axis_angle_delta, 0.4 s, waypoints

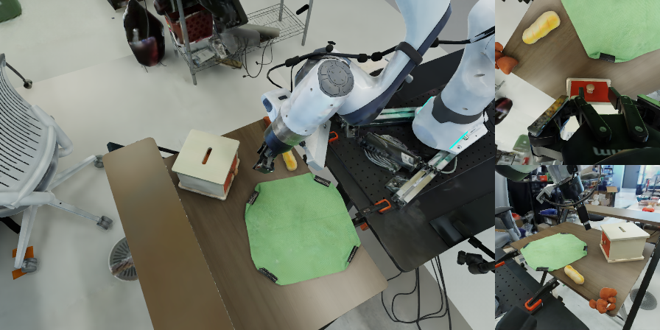R 569 -68 146, 27 -22 -94, 61 80 -1, 47. Camera 762 309 842, -19 -47 -86, -92 39 0

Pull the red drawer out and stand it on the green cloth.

position: 5.7 -3.7 -9.6; rotation: -0.08 -0.44 -0.89 3.1; gripper: 4.7
